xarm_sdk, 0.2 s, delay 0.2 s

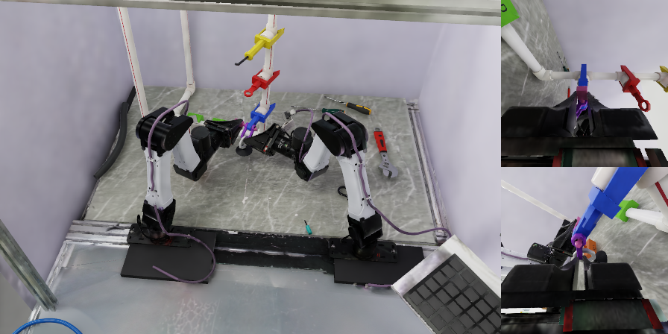R 324 63 129, 46 88 7, 50 -19 -84, 10. L 375 106 153, 93 -36 1, -1 -1 100, 19. Camera -740 -45 1165, 67 7 -74, 9 -100 -1
right.set_servo_cartesian([323.8, 63.1, 129.5, -85.2, -32.1, -30.2])
right.set_gripper_position(95)
left.set_servo_cartesian([374.6, 105.7, 153.2, 89.4, -0.7, 68.8])
left.set_gripper_position(190)

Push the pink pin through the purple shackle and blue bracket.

right.set_gripper_position(0)
left.set_servo_cartesian([373.0, 100.8, 153.2, 89.3, -0.6, 68.7])
left.set_gripper_position(0)
